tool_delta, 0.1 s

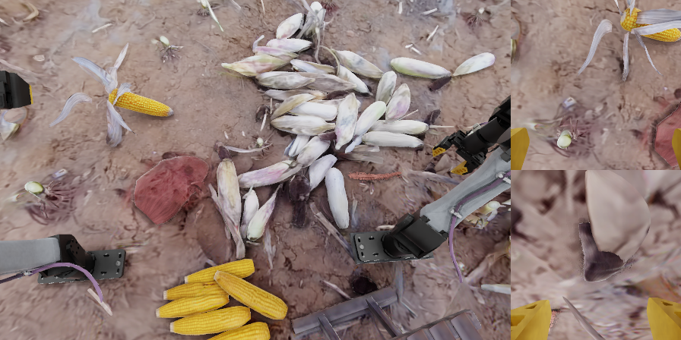R 632 730 370, -18 98 -8, 66 5 -75, 62. L -473 415 330, -4 88 48, 100 0 9, 93. Camera 991, 3 91 41, 100 -4 0

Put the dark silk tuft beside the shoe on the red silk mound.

R499500502500499499499
